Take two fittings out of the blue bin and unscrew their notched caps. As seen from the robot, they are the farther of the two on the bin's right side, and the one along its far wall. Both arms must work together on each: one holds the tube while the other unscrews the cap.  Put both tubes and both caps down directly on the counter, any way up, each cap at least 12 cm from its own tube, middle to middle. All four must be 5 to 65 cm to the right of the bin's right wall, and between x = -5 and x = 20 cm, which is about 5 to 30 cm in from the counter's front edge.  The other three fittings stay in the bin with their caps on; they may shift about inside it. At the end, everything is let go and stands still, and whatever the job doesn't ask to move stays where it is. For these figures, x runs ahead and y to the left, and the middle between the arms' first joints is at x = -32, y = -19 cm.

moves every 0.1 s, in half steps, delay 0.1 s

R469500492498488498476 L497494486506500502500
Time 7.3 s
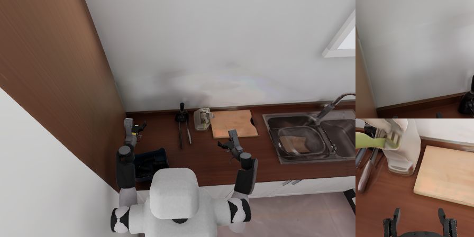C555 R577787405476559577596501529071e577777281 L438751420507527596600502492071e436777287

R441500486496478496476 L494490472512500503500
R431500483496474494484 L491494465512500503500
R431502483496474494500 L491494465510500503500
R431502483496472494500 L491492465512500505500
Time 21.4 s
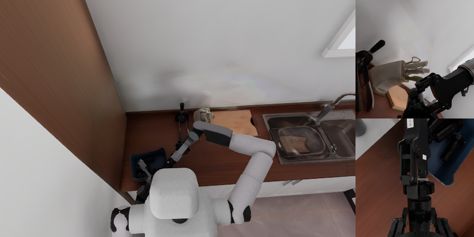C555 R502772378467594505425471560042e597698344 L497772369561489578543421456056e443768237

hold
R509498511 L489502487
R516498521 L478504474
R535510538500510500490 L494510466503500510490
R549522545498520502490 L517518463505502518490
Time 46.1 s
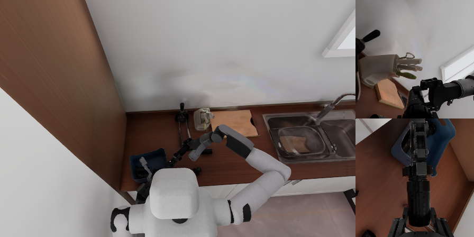C555 R511767381439578511438444554041e616718325 L501767368567488574530414459056e446769238

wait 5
R509498511 L491504485
R518496521 L478506474
R538510523498500496490 L483514465505498510490
R557526516493496492490 L490520467509494519490e462474469
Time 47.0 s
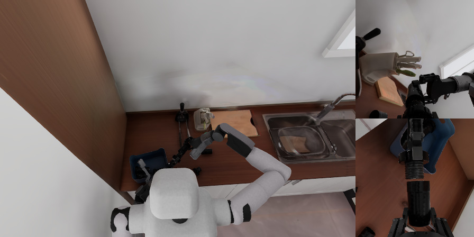C555 R514767384439578511438444554041e616718325 L499769364567489573531414459056e444767235

R565536515489496493490 L499522462512494521490e464472469
R567540509487498493490 L508526467512496523490
R566542503487496491490 L514528473512498521490
R560538500489496491490 L513524481509500519490
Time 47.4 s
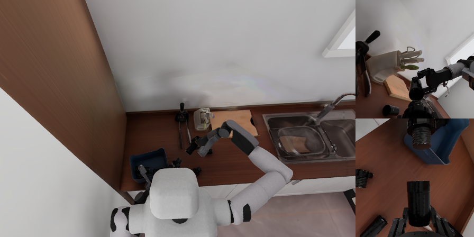C555 R526772386442581504433450555041e617718324 L499774357566493575545424453056e439762230

R558540498489496493490 L517530487510500521490
R562544492487496493490 L522534492512500525490
R554542492489498493490 L522530494509500519490
R551542486489496493490 L522530502511500519490
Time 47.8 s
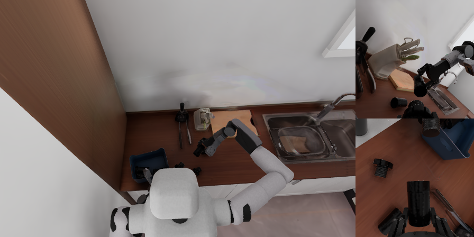C555 R537780386446584496429457556041e618718323 L504780354567499574556436448056e438762229

R555548482487494493490e500490502 L525536508512502525490
R547542485487496493490e500486504 L521530509509502519490
R545540487489496493490 L519530513511500519490
R547546483489494493490 L521542515514500525490
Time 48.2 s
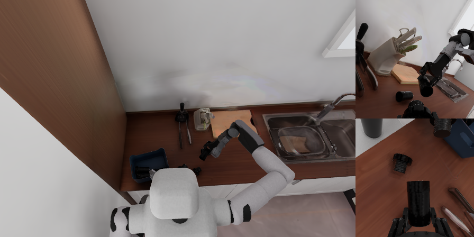C555 R547788383450586488425464556041e618717323 L508788354569505573564450442056e437764232

R539546481489496493490 L519532515511500519490
R535550481489498493490 L513534517509500519490
R539556479487496493490e491498515 L511542519512500523490
R535552479487496493490e491494515 L509536519511500519490
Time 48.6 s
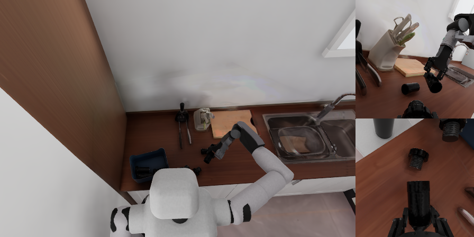C555 R555797381454587481423471556041e617718324 L512797356568511572571466438056e438766235

R529546488491496493490 L505534518509500517490
R521542490494496494490 L499532516509498517490
R521542486492498495490 L497528514509498513490
R517536487494498494490 L499522512509500509490
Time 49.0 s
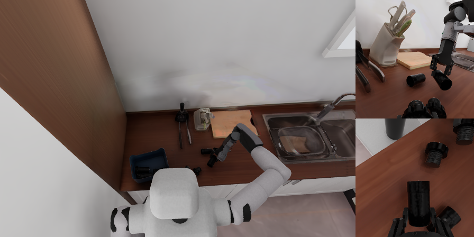C555 R560806378458587476420477556041e615719327 L513805358567516573574480436056e438769239

R513528489494498496490e491492515 L499516512507498508490
R505524492e491488515 L499514510504498504490
R506518498 L500510506
R502516498 L498510506
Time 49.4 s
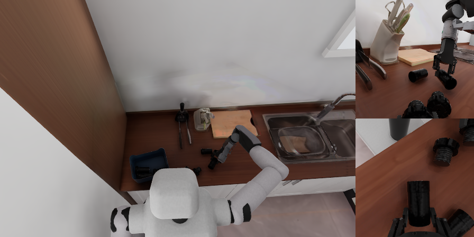C555 R562811377459587473420480556041e613719329 L512809359566517573575485436056e439770241

R502516496 L500508506
R502516494 L500506506
R502516494 L500506506
R502516494e495492508 L500506506
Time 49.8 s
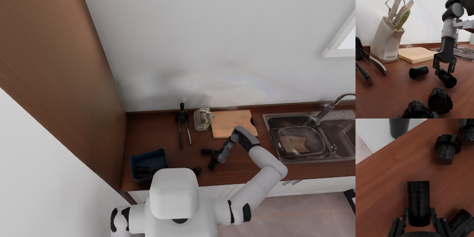C555 R562814378459587473420480556041e612719330 L512812359566517573575485436056e439770242

R502512494500498498514e495490508 L500502506500500500516
R504504498500498498513 L500502504500500500516
R502500498500500500511 L500502504500498500514
R502500496 L498496504
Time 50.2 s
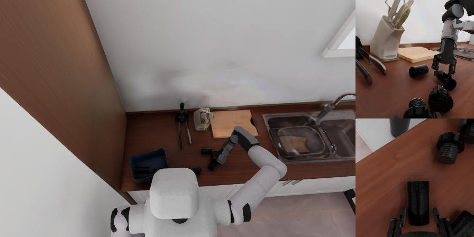C555 R562815377459587473420480556051e612718331 L512813359566517573575485436068e439771242

R504502496 L500494506
R504502496 L500494504
L500496504
L498496504
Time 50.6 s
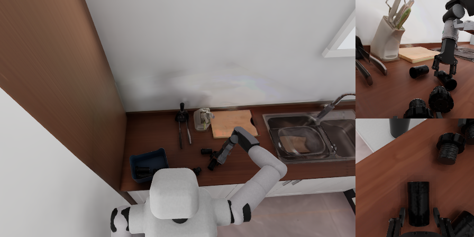C555 R562815377459587473420480556052e612718330 L512813359566517574575485436070e439770242

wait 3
R506466506 L498462498
R515432511 L496426494
R523404510 L502400506
R530392502 L511394519
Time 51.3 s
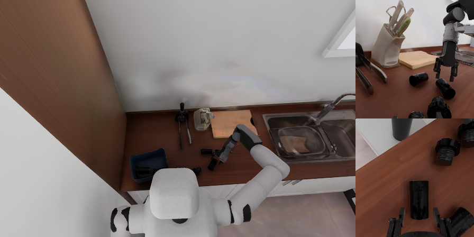C555 R565807377460587471419481556052e614715329 L512803360565517574576485436070e438769240

R528406500502500500518 L514402523
R522422502504500500518e515458481 L513418519
R508458503502500502511e505470492 L507456512
R504484506 L502482504
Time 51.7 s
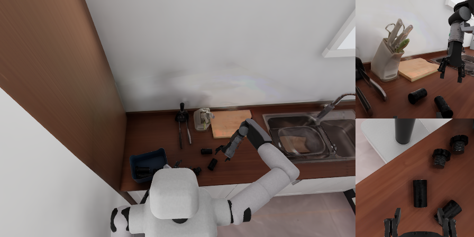C555 R569790376460587472419481556069e618708324 L514786364565516574576485436070e439769240

R500498502
hold
hold
hold
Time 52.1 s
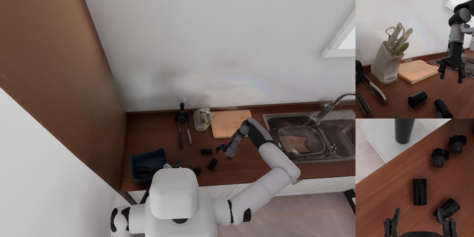C555 R570789376460587472419481556069e618706324 L514785364565516574576485436070e439770240

hold
hold
hold
hold
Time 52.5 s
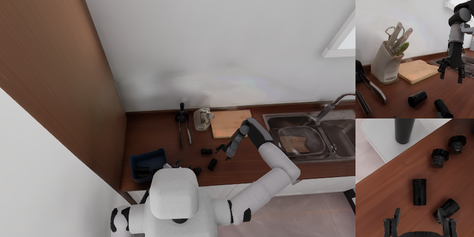C555 R570789377460587472419481556069e618706324 L514785364565516574576485436070e439770240

hold
hold
hold
hold
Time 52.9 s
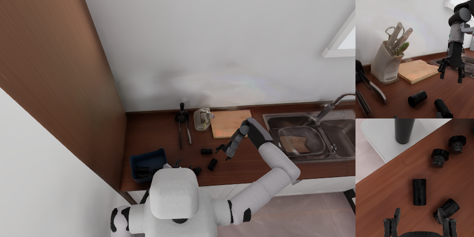C555 R570789377460587472419481556069e618706324 L514785364565516574576485436070e439770240

hold
hold
hold
hold
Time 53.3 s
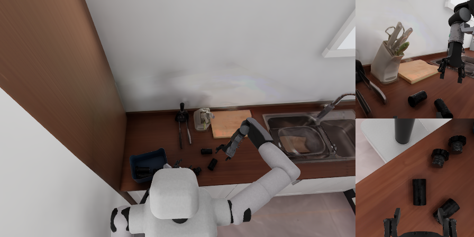C555 R570789377460587472419481556069e618706324 L514785364565516574576485436070e439770240

done
